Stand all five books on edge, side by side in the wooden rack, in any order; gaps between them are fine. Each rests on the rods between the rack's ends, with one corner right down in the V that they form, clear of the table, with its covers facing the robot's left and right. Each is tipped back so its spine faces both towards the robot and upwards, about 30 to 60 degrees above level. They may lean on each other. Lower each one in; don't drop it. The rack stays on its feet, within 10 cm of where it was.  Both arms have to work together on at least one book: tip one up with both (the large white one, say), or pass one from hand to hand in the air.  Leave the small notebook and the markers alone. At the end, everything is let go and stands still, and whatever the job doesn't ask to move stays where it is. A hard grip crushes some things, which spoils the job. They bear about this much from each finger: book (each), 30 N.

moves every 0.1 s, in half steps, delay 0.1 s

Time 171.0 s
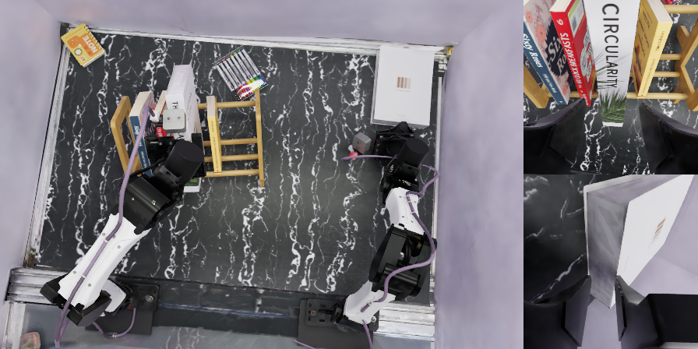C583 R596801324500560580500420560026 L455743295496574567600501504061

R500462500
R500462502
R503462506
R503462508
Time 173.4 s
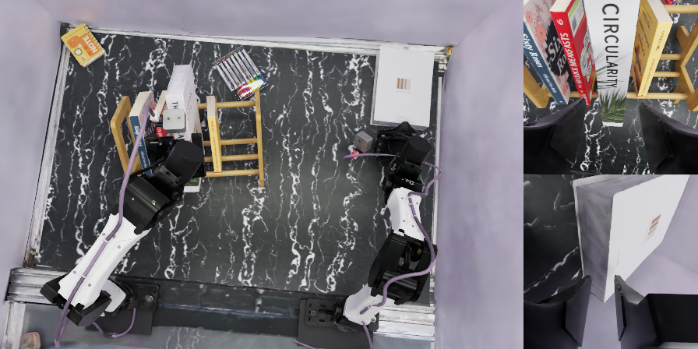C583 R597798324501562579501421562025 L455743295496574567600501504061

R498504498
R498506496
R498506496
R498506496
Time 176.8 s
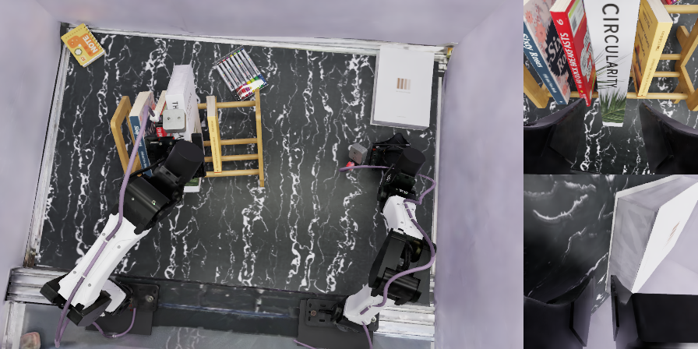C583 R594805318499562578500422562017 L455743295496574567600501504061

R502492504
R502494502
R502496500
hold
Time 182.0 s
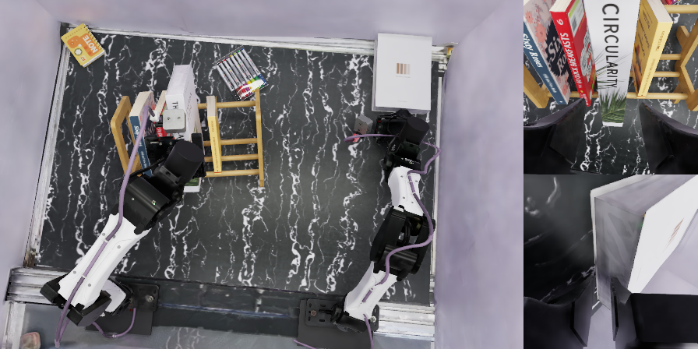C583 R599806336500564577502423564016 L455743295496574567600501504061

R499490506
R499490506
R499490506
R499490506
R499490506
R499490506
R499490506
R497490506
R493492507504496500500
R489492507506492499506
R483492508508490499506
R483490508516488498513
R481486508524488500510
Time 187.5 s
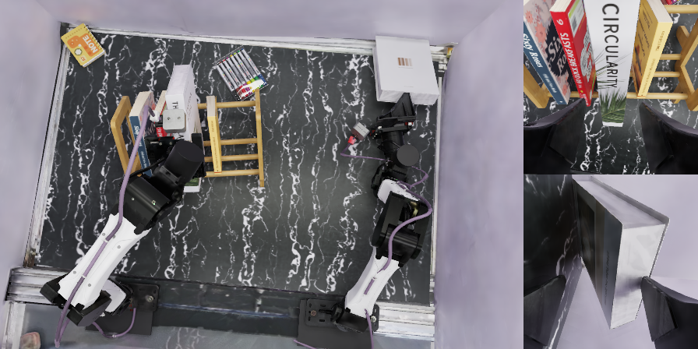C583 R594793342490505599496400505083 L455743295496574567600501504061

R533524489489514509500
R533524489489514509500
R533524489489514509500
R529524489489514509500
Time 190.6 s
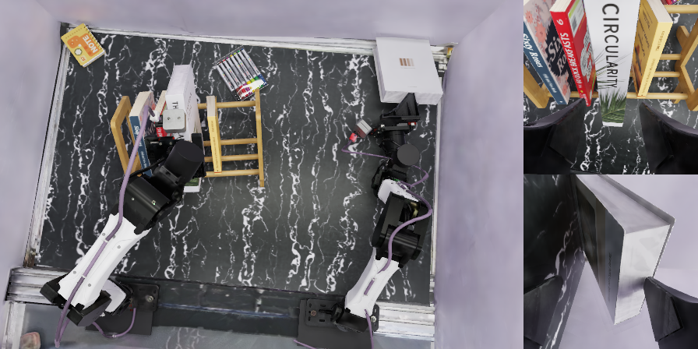C583 R597792342496506600501400506090 L455743295496574567600501504061

R480452496516496498500
R478452496516494497500
R476454498516492495500
R474454498514492495500
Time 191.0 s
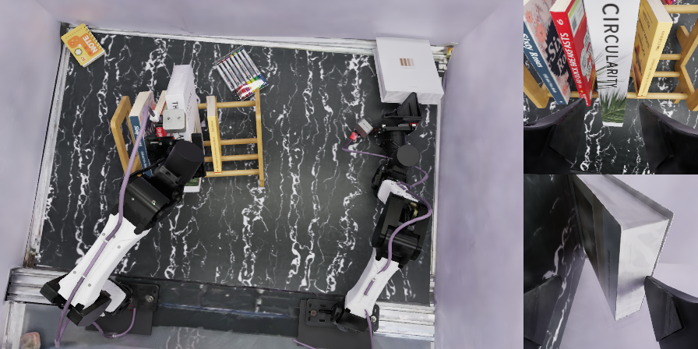C583 R598792341498505600503400505091 L455743295496574567600501504061

R474454500514492495500
R474454500514492495500
R478454500514492495500
R484456502514494495500
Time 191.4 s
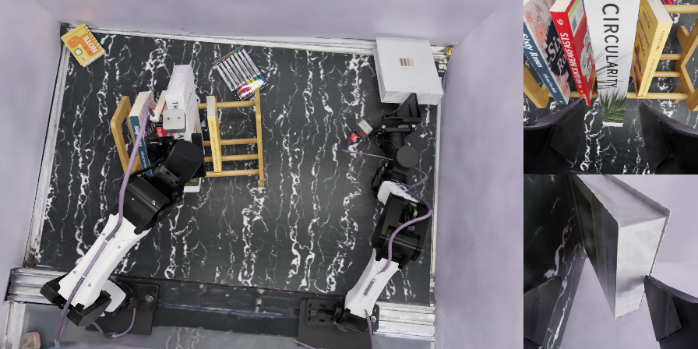C583 R597792341498505600504400505091 L455743295496574567600501504061

R486456503513494493500
R488462505512496495500
R492468505510496495500
R494480503506496495500
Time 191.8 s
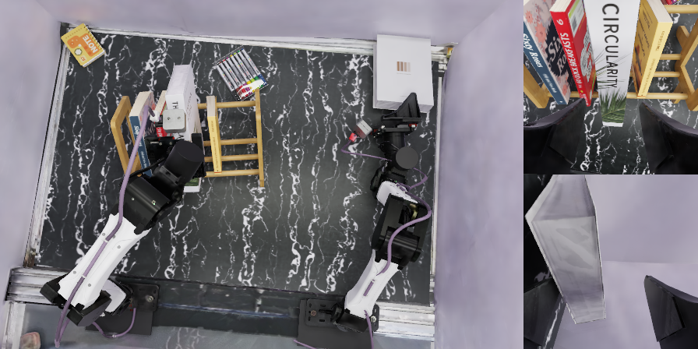C583 R596788341497501600503400501092 L455743295496574567600501504061

R496492502
hold
hold
hold
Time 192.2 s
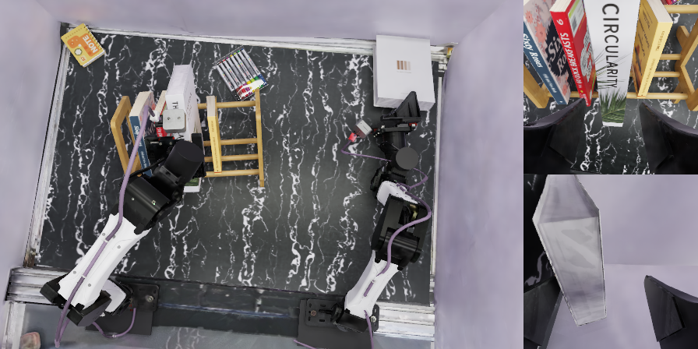C583 R595786341496499600502400499092 L455743295496574567600501504061

R502502502
hold
R504502502
R504502502
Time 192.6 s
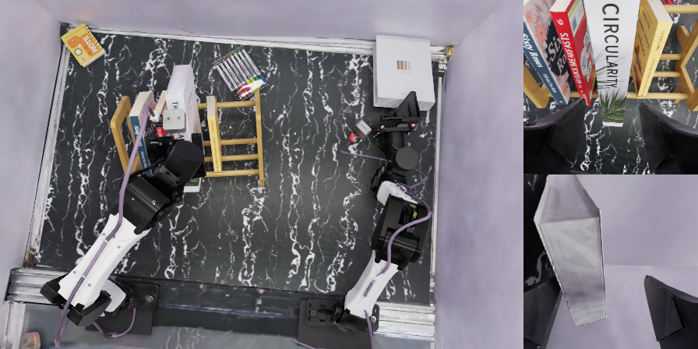C583 R595786341495499600501400499092 L455743295496574567600501504061

R504502502
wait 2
R501508512490504501500
R502512520482508502500
R504526540460516502500
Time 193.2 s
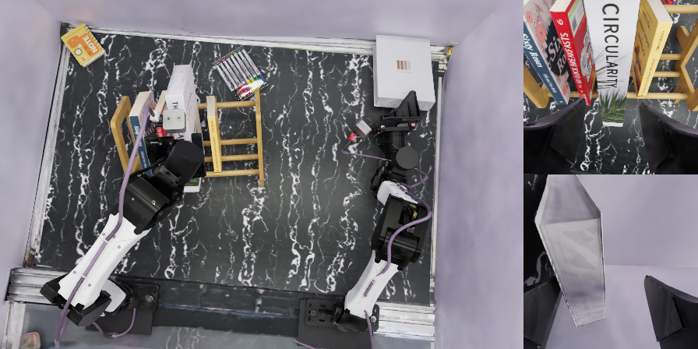C583 R595787342495501600501400501092 L455743295496574567600501504061

R503532556444522501500
R507540558436526502491
R510552545434528502491
R515572515444524503478
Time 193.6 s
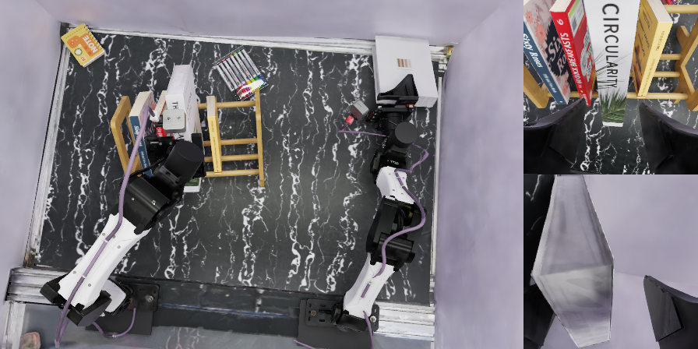C583 R594786352501518598501402518087 L455743295496574567600501504061

R517586490454518502484
R514588477466512501472
R512580475476510502482
R510566479484508502463
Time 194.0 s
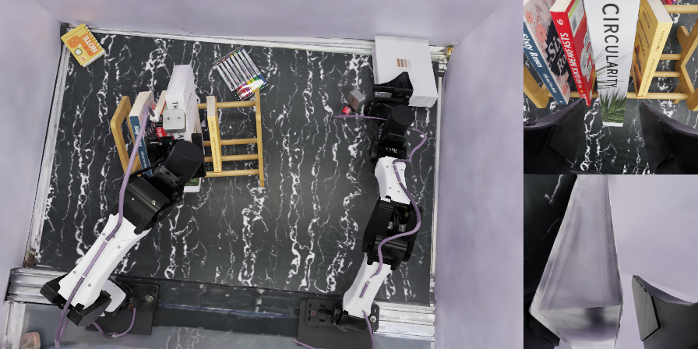C583 R593790354506535594503406535059 L455743295496574567600501504061

R508562481488506501475
R506552475488506501462
R505538469490504501466
R504510453490504501460
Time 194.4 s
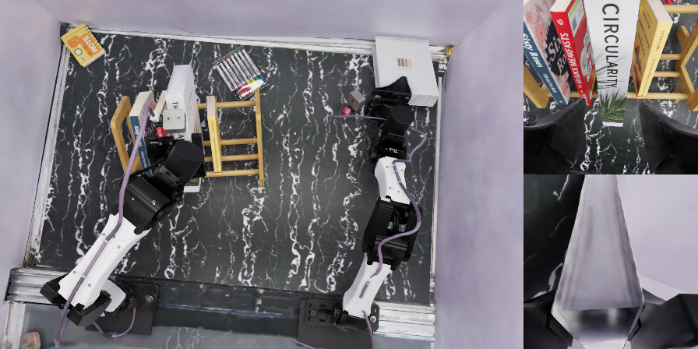C583 R594792353507536593504407536042 L455743295496574567600501504061

R502482440490504501460
R501458430490504501460
R503442429492506501490
R509448443494506501490
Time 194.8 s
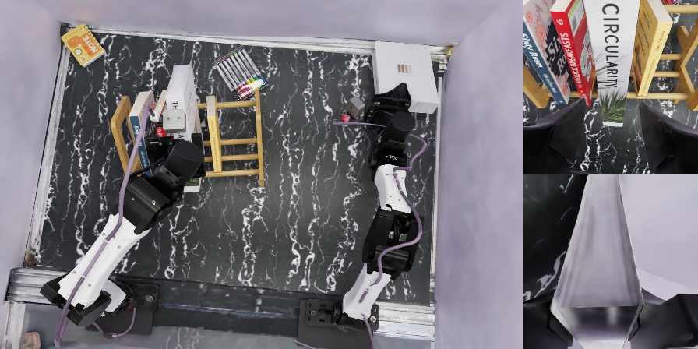C583 R592787347507538592504408538042 L455743295496574567600501504061

R512464453494506501490
R515496466494506501490
R515524472490506501490
R516536478490504501490
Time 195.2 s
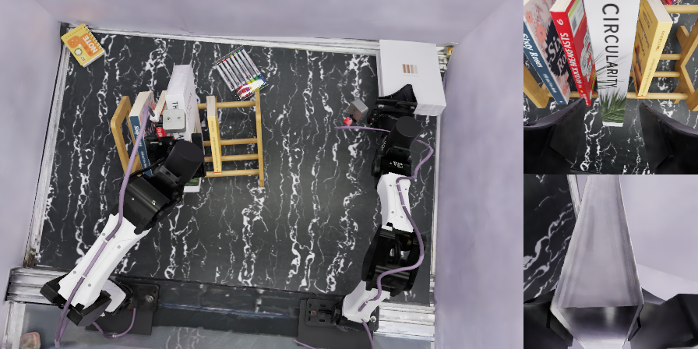C583 R592776342508536593503407536042 L455743295496574567600501504061

R514534481490504501490
R516528482492504501490
R514528483494504501490
R513524487494504501490
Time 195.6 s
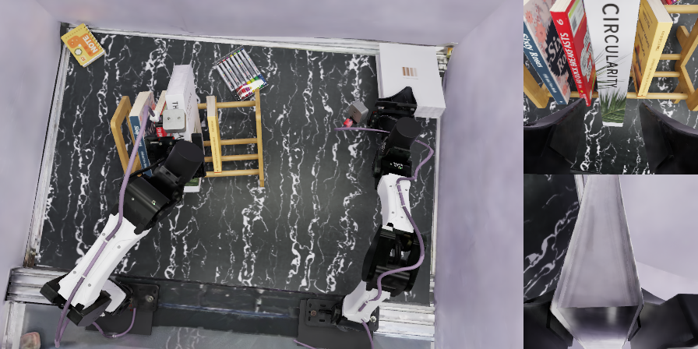C583 R592778341508538592504408538042 L455743295496574567600501504061

R507512491
hold
hold
hold
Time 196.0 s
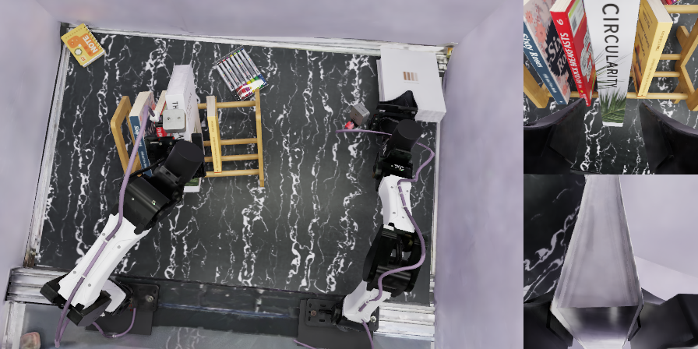C583 R593781340509540591505409540042 L455743295496574567600501504061

R496492498501502510490 L508498499502498496500
R489484495502502520490 L514494497505496491500
R475464486502502546490 L529486493512492481500
R464442477502504568490 L545478490519486470500
R447420469502504590490 L559468486526482457500
R437412466502504602490 L563456490531478449500
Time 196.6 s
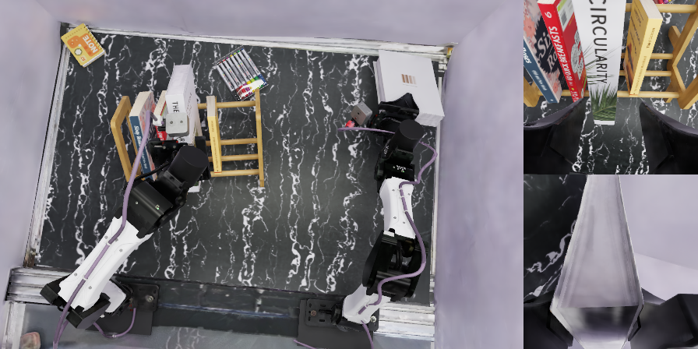C583 R591778337504543590521411541042 L459743294500572569600495506061

R426414463496504611490 L564450494533476445505
R420418463491504615490 L564448498535476440505
R418420460485504618490 L564450502532476439507
R416420458481502618490 L564450502530476439500
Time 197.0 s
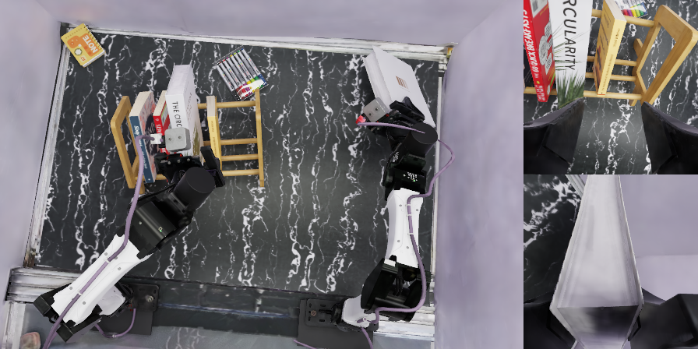C583 R584765331489541591561430539042 L468739290509562578596473511066

R417418454477502619490 L567446504530474437507
R419414451475502617490 L566446502530476435505
R421412449469502617490 L564448498528476433507
R423408447467502616490 L560446498526476433500
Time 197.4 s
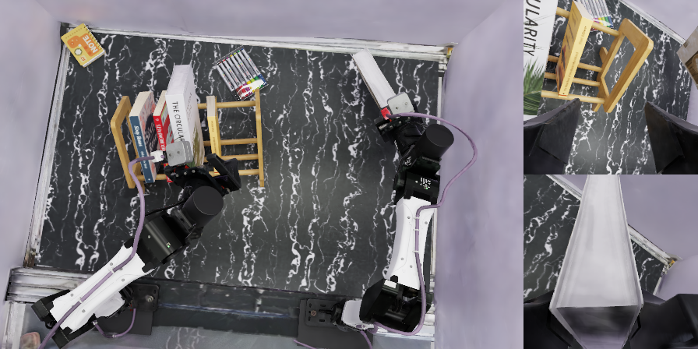C583 R575753325473538588588472539042 L478735289516550585585449514073

R423404447463500614490 L558442497526476431506
R422404443459500614490 L558442495526476431500
R416402444454496613490 L553444489523478429506
R412404442450494611490 L551442487521478430500
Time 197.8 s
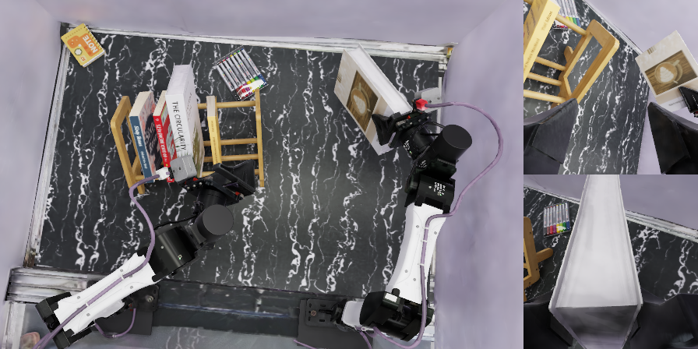C583 R568741319459534585591523535042 L487731287520536591567427514080

R408404442446488608490 L549440487519480428506
R404406443443486604490 L547440488519480426500
R404410445443482596490 L549446489517482428500
R403420449440478588490 L551456491514482430500
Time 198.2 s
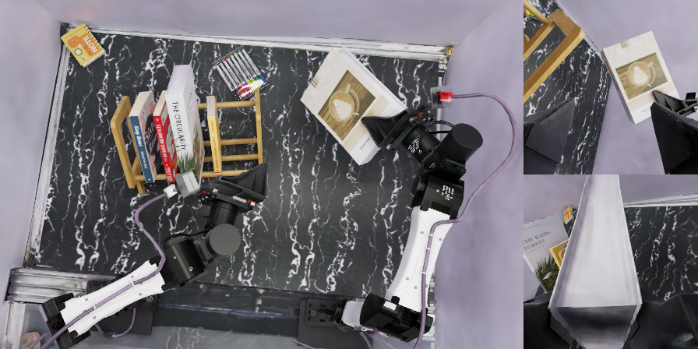C583 R558728313444528578570567526042 L495723283522521595542410510086

R405428451441476580490 L554464495512486435500
R405436455443474574490 L554474497508488439500
R416452460444474566490 L550476499507490443500
R426460465445474559490 L548478499507490445500
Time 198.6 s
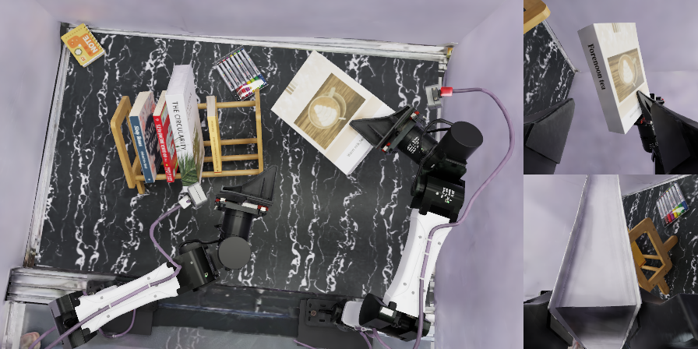C583 R546717307431523568542590512042 L503718282521509597514401506086

R445466473456478546490 L544476500507492451500
R458476480465482535490 L540470500506494453500
R471490489472486525490 L530466499506496461500
R482498496480488518490 L520464500505498465500
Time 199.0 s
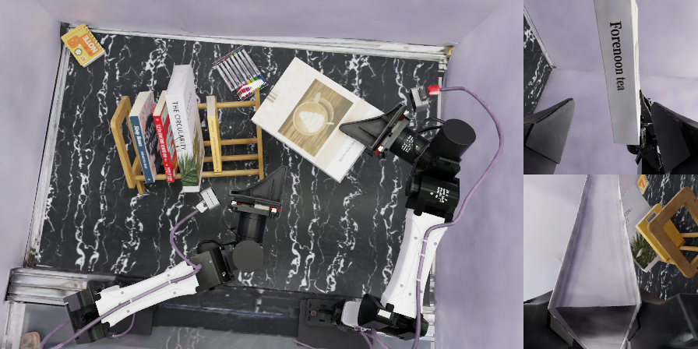C583 R540712303423520561525597500042 L509718282519503598496400504086

R486500497485490513490 L514474499504498476500
R486504499487490511490 L512482499502500484500
R488506501489490511490 L512488499501500488500
R488506501489490511490 L514492497501502492500
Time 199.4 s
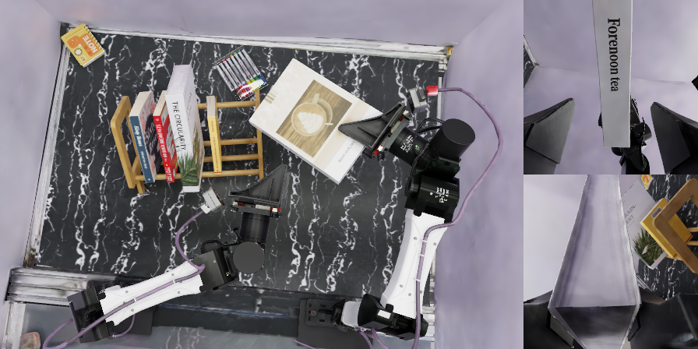C583 R539711303422519560522598497042 L509715282517500599487401502086

R490506501491490509490 L514494497501502492500
R492506503493494507490 L512498497
R496504500496496502490 L508500499
hold
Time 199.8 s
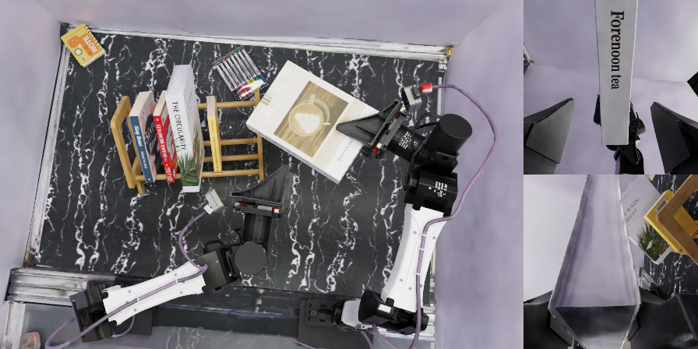C583 R538712303419518556518598494042 L511714282517499598483401502086

hold
hold
hold
hold
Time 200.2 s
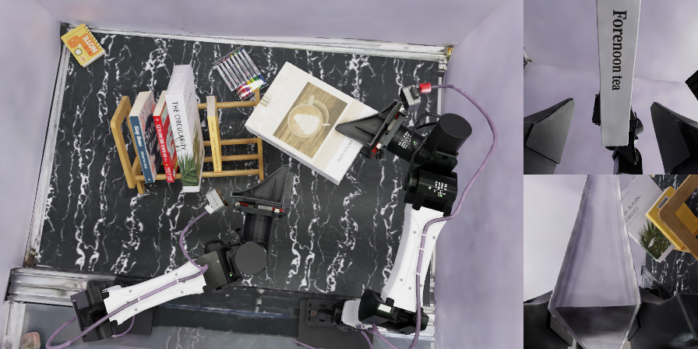C583 R537711302418518555517598493042 L511714282518499598482402502086

hold
L501498508498500504500
L502496518
L506492538495500507500
L511496553493502511500
L513506569491502515500
L513516569491504515500
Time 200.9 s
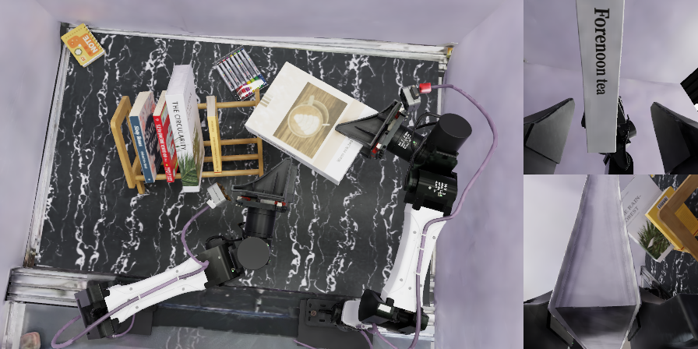C583 R537711302418518555518598493042 L512709286517498599480402502086

L513524553491506515500
L516526541493506513500
L513524535493506511500
L511518531495506509500
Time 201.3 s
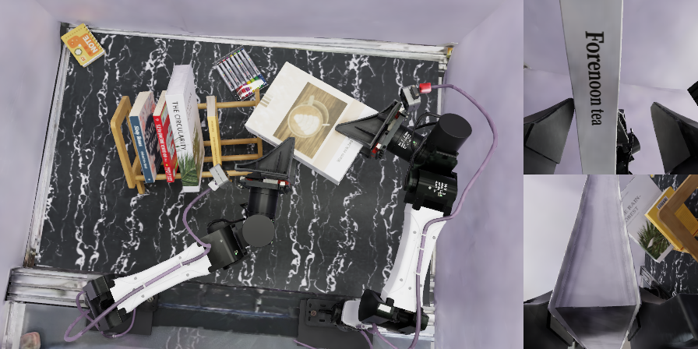C583 R537711302418518555518598494042 L513709294517501599483402504086

L507518529495504509500
L502516526497504508500
L504516524497502506500
L504516526497502506500
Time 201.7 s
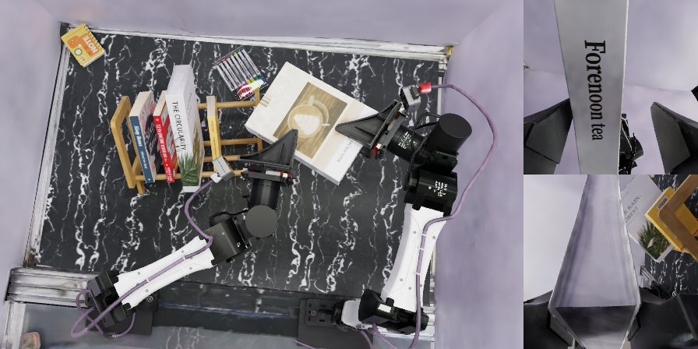C583 R537711302418518555518598494042 L514710298518502598484401505086

L504512526497502506500
L502514520497502506490
L499512514497502506490
L499512510497502506476
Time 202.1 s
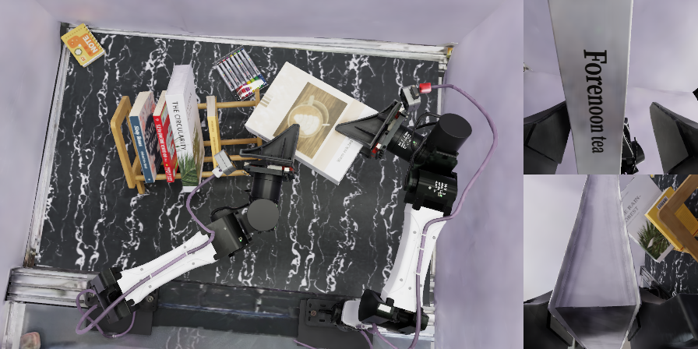C583 R537711302418518555518598494042 L515710300518502598484401505081

L499512508499502506482
L499512508499502506488
L497510508
L497510508
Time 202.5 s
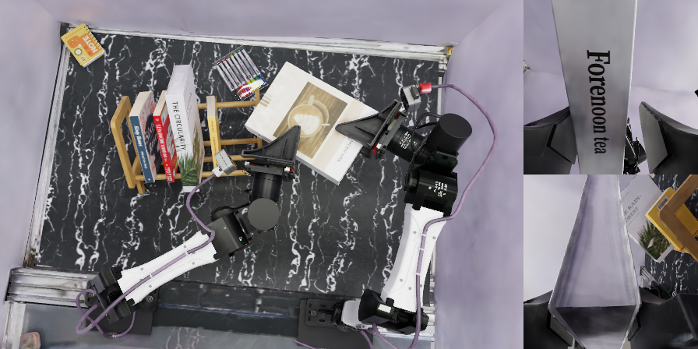C583 R537711302419518555518598494042 L516710300518503598485401505060

L497510506
L498508504
L498508500498500504478
L498508500498500504478
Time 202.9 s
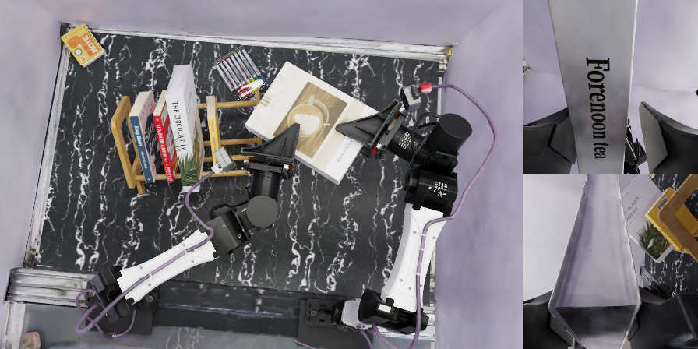C583 R537711302419518555518598494042 L515711301519503598486401506057

L498504500500498502485
L496492498
L494492501
L496492498
L496492498502500498469
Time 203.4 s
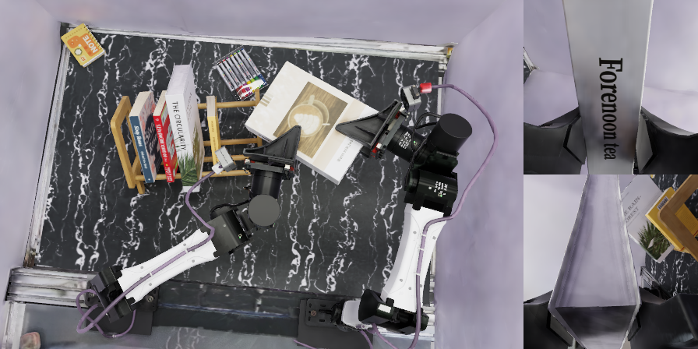C583 R537711303419518555518598493042 L516713301520505598488401507043

L496494498
L496494498
L496494498
L496492498
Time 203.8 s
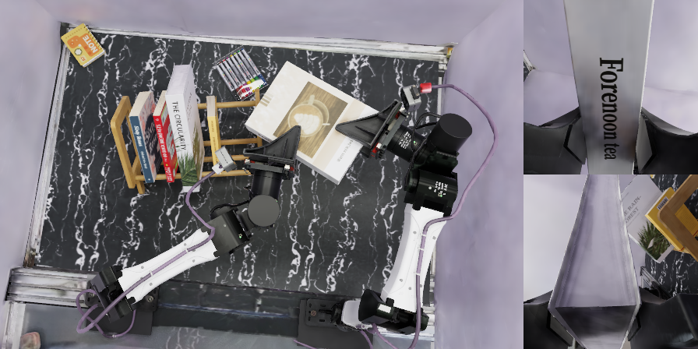C583 R537711303419518555518598493042 L516713301519504598487401507042

L496494498
L498494498
L498494498
L498494498
L498494498
L498494498
L498494498
L498494498
L498494498
L498494498
L498494498
L498494498
L498494498
L498494498
L498494500
L498494500
L498494500
L498494500
L498494500
L498494500
L498494500
L498494500
L498494500
R500500502500500500514 L498494500
R500500502500500500506 L498494500
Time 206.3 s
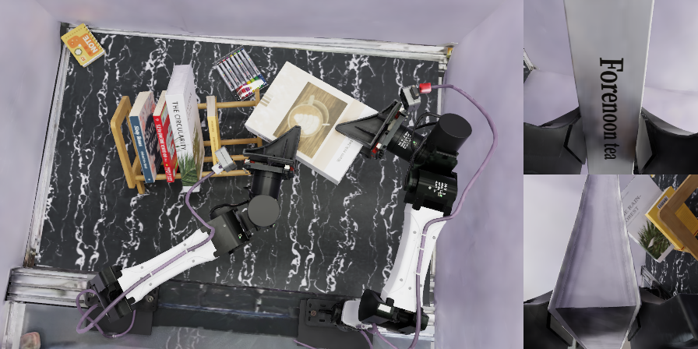C583 R537711302418518555517598493042 L516713301520504598488401507042

R500500502500500500506 L498494500
hold
L506504501499500494490
R500498502494502505500 L508504501499500492490
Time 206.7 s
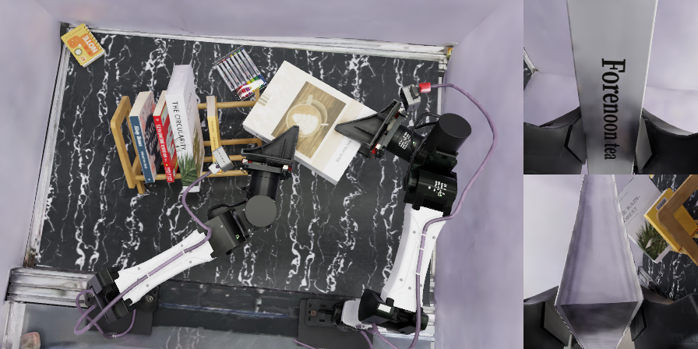C583 R537712302418518555519598495048 L515712301519504598490401506042

R500498502496502502500 L506504501499500494490
R506496497496502502531 L506504501499500494490
R511496493496502502531 L506504501
R532490479498502502534 L506504501
R551486461496500502513 L506506501
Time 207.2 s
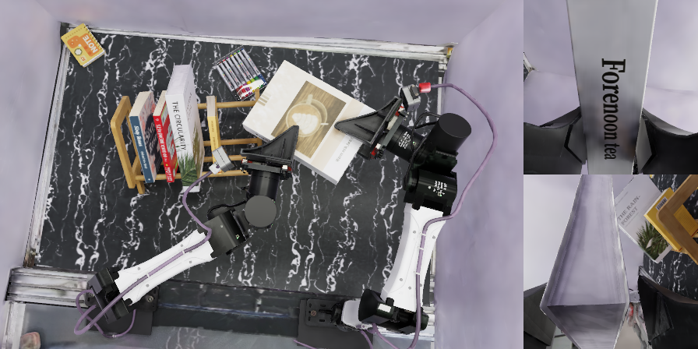C583 R537712302418518555518598494080 L515711301519504598487401506042

R571480447498500502508 L502508500499500506490
R576470437 L500508498497500514490
R551472441502494502500 L487508491497500534490
R525480449502490504500 L473510487495500555490
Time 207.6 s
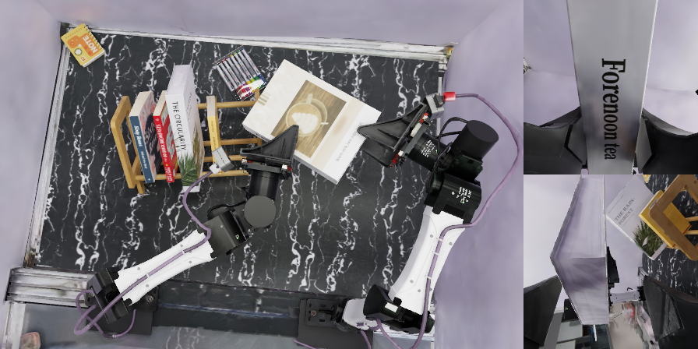C583 R549710299421520558519598492089 L514710301520503598486401506042

R502488460500490504500 L458514480493502579490
R493486469501490506500 L443508475491504595490
R496482474502494504500 L435502474492508603490
R496478478504494504500 L431506476492510609490
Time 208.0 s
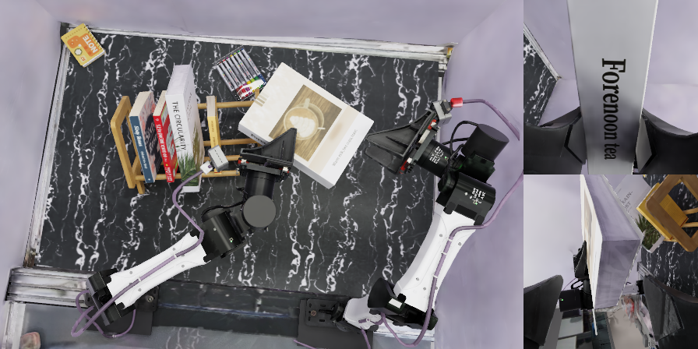C583 R551711295420521556519598491089 L512710299519510598514401508042

R498476482504496504500 L431524476491514613490
R498476484506496503500 L431538474487518618490
R499482486504498504500 L425544469485522618490
R499488490 L418542466483524618490
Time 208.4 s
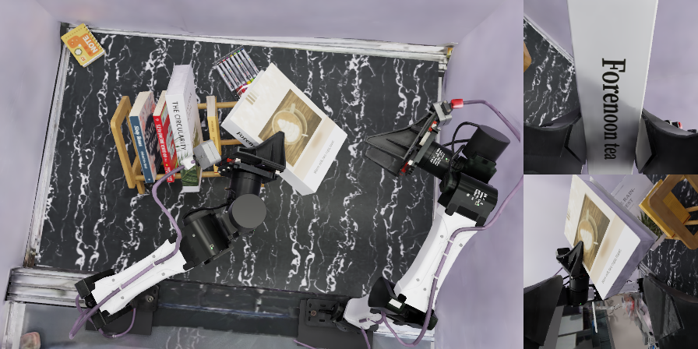C583 R551709294419520555518598492089 L503706297517519597553415507042

R497490492 L412550466481522618490
R497492494 L406554467481520620490
R497494494 L416570480481516618490
R498496496 L427592493479510620490
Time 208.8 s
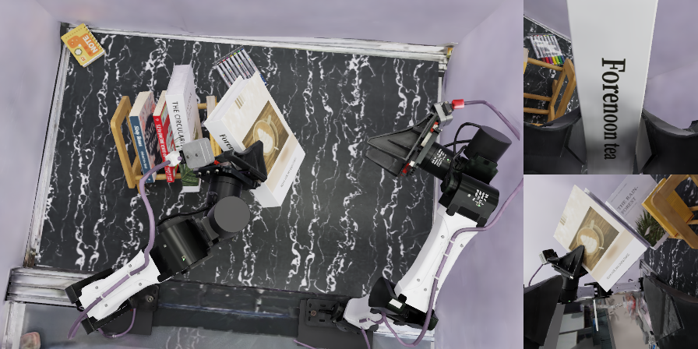C583 R551709294418518555517598493089 L492702292515527595583444503042

R498496496 L443606511482504608490
R498496496 L452604521485498598490
R498496496 L458594524489496575490
R498496496 L466584527491494557490
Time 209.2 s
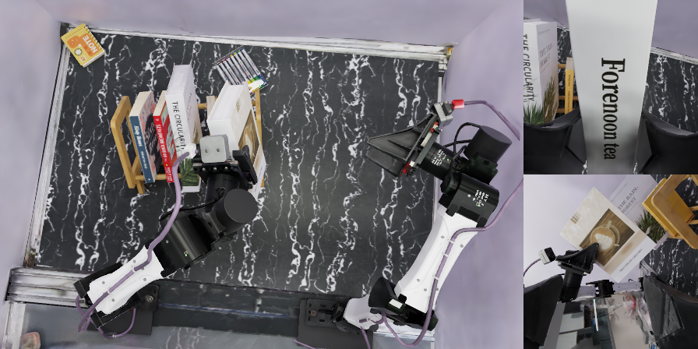C583 R551709293418518555517598493089 L486710293506536593598479502042

L476576524492496543490
L482556520495498531490
R502504504 L487534513498498520490
R502504504 L487520507500498516490
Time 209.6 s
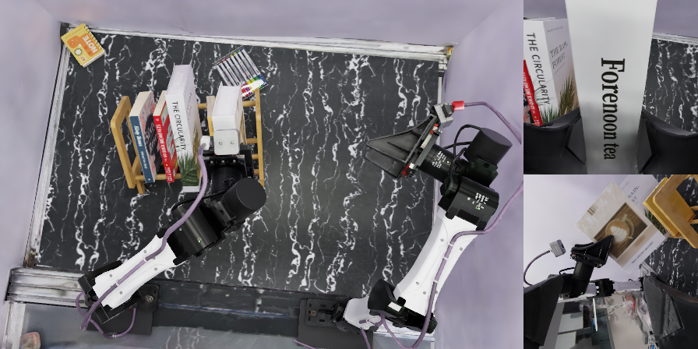C583 R551708293418518555517598494089 L484720296499540592600495503042

R502504504 L486512503501498514490
R502504504 L484514502499498514490
R502504504 L484514502499498514490
R502504504 L482512500499498514490
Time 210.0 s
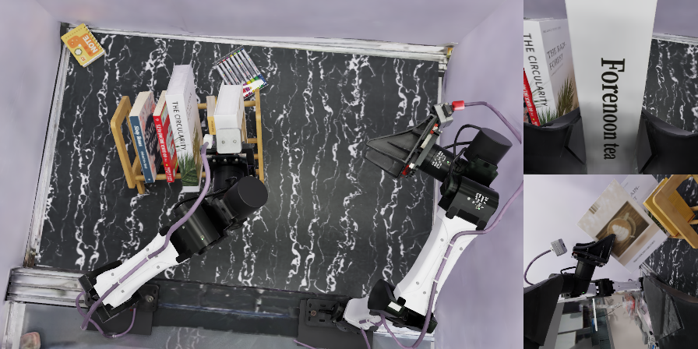C583 R551708293418518555518598494089 L484720297499539592600495503042

R502504502 L482508500499498512490
R502504502 L486502499501498508490
R502504502 L488494499
R502502502 L492494497
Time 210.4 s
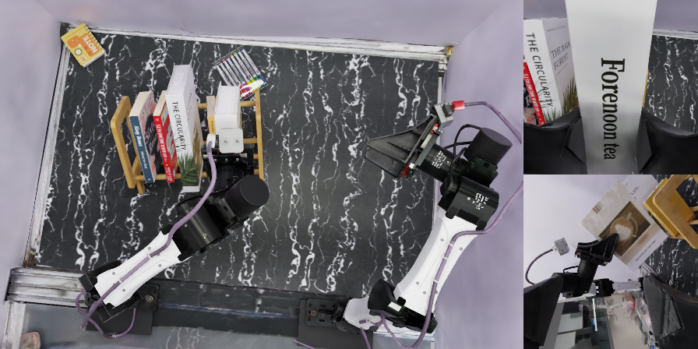C583 R551708293418518555518598494089 L483722297497540592600501503042

R502502502 L498496498
R500502502
L502504500
L504504500
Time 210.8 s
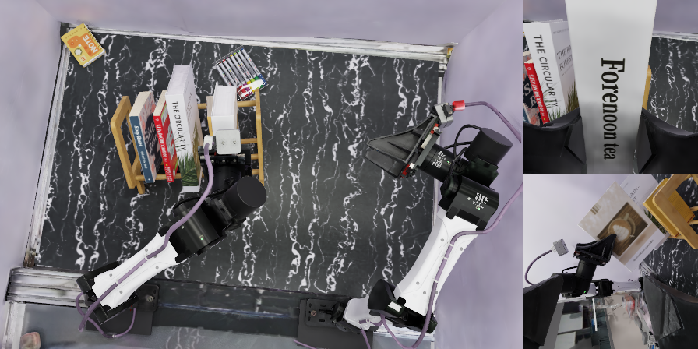C583 R551708293418518555518598494089 L482721297496539592600501504042

L504504500
L504504500
L502504500
L502504500
L502504500
L502504500
L506512503
L509520507
L515536515502500500490
L520546522
L517552531506500497490
